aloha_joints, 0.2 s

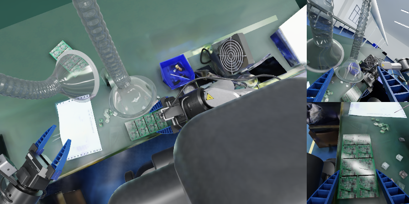R joints -11 -34 50 -89 103 -37 13, 196 15 17, 3 77 -64, 100 -4 0, 76. L joints 31 48 12 -92 -27 -74 -8, 243 287 289, 58 -81 1, -65 -45 61, 94. Camera 135 55 950, 14 -6 -99, -39 -92 0
[0.549, 0.829, 0.203, -1.614, -0.476, -1.284, -0.142, 0.92, -0.191, -0.589, 0.876, -1.561, 1.797, -0.644, 0.227, 0.75]

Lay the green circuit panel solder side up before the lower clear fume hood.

[0.550, 0.832, 0.201, -1.614, -0.471, -1.284, -0.138, 0.92, -0.192, -0.587, 0.876, -1.560, 1.798, -0.643, 0.226, 0.60]
